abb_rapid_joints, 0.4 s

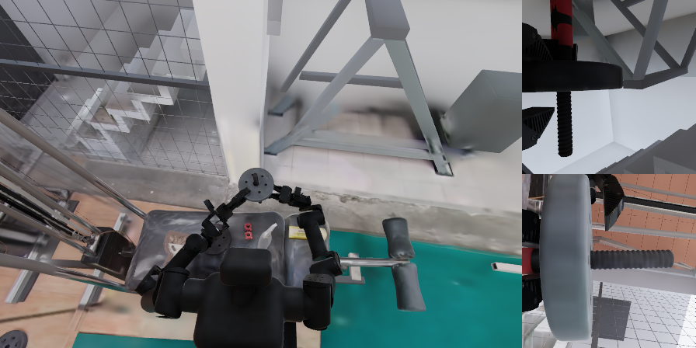R joints -29 -22 23 -70 -32 -13 66, 549 -13 275, 19 98 9, 97 -20 15, 30. L joints -3 35 -25 -119 117 7 -1, 495 32 316, 69 -70 17, -18 5 98, 48. Camera -102 -47 1400, 55 2 -84, 6 -100 2
T_ROB_R: MoveAbsJ [-28.7,-21.8,22.7,-70.5,-31.6,-12.6,66.4], vmax, fine, tool0;
T_ROB_R: g_MoveTo 30.4;
T_ROB_L: MoveAbsJ [-3.3,35.4,-24.6,-119.1,116.9,7.1,-1.1], vmax, fine, tool0;
T_ROB_L: g_MoveTo 47.9;

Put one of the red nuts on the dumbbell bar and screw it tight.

T_ROB_R: MoveAbsJ [-28.8,-21.7,22.6,-70.6,-31.9,-13.0,66.3], vmax, fine, tool0;
T_ROB_R: g_MoveTo 19.4;
T_ROB_L: MoveAbsJ [7.3,45.2,-18.1,-123.5,117.1,9.1,-6.6], vmax, fine, tool0;
T_ROB_L: g_MoveTo 49.7;
